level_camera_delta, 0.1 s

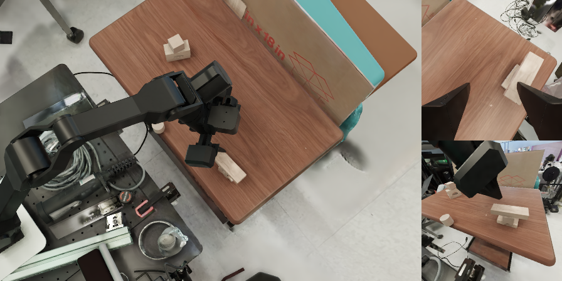R 32 1025 300, 51 85 -13, -23 -1 -97, 63. Camera 1115, 0 96 27, 100 0 0

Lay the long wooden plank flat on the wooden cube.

R506505441500520499501
